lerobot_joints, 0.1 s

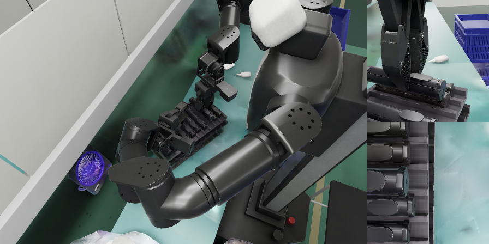R joints -88 -37 106 -141 11 43 75, 270 -38 183, 2 5 -100, 46 88 6, 26. L joints -102 58 -128 -105 -36 -41 18, 318 37 247, -15 -90 -42, 6 41 -91, 40. Camera 94 573 1024, 23 -51 -83, -92 -39 -1
{"right_j1.pos": -87.7, "right_j2.pos": -36.9, "right_j3.pos": 106.3, "right_j4.pos": -141.0, "right_j5.pos": 10.9, "right_j6.pos": 43.3, "right_j7.pos": 75.1, "right_grip.pos": 28, "left_j1.pos": -102.3, "left_j2.pos": 57.7, "left_j3.pos": -128.0, "left_j4.pos": -105.4, "left_j5.pos": -35.9, "left_j6.pos": -40.8, "left_j7.pos": 17.8, "left_grip.pos": 44}

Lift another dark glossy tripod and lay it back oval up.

{"right_j1.pos": -88.1, "right_j2.pos": -33.3, "right_j3.pos": 106.6, "right_j4.pos": -138.8, "right_j5.pos": 9.9, "right_j6.pos": 45.3, "right_j7.pos": 77.7, "right_grip.pos": 13, "left_j1.pos": -102.7, "left_j2.pos": 57.6, "left_j3.pos": -128.1, "left_j4.pos": -105.1, "left_j5.pos": -35.5, "left_j6.pos": -41.3, "left_j7.pos": 17.4, "left_grip.pos": 44}
